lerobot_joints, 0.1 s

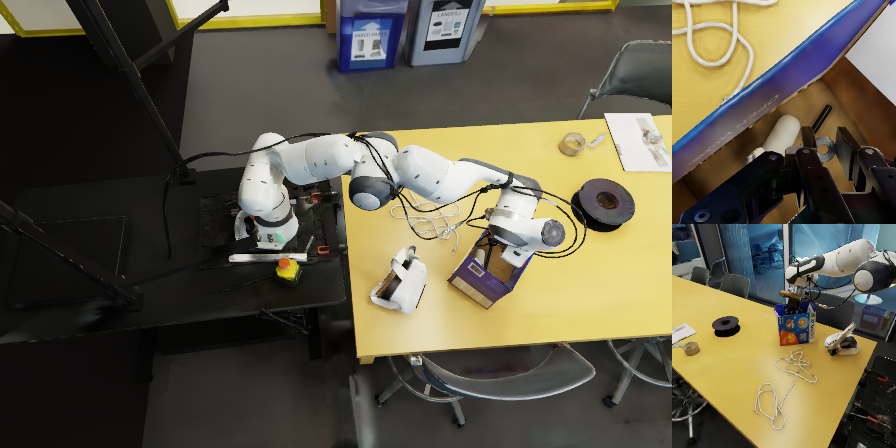R joints -15 56 -5 -62 27 109 53, 730 -148 161, 0 39 -92, 99 12 5, 18. Camera 148 -702 1449, 4 45 -89, 100 -8 0
{"j1.pos": -15.1, "j2.pos": 55.6, "j3.pos": -5.1, "j4.pos": -62.2, "j5.pos": 26.6, "j6.pos": 108.8, "j7.pos": 53.4, "grip.pos": 22}

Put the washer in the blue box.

{"j1.pos": -16.1, "j2.pos": 61.6, "j3.pos": -3.7, "j4.pos": -58.1, "j5.pos": 27.8, "j6.pos": 111.6, "j7.pos": 51.8, "grip.pos": 0}
